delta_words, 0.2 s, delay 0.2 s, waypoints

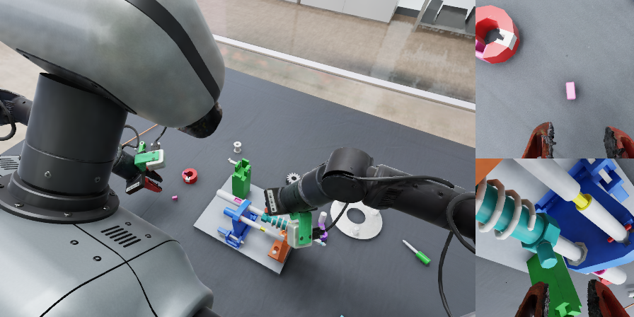R 78 531 321, -37 89 27, -91 -30 -28, 17. L -214 610 438, 51 85 11, 15 4 -99, 24. Camera 696, 0 76 66, 100 0 0

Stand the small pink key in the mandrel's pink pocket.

R right 16 up 12 away 2 tipnear 11 cw 24 tipleft 21 close 1 L right 3 down 17 away 3 tipnear 2 ccw 4 tipleft 1 close 1
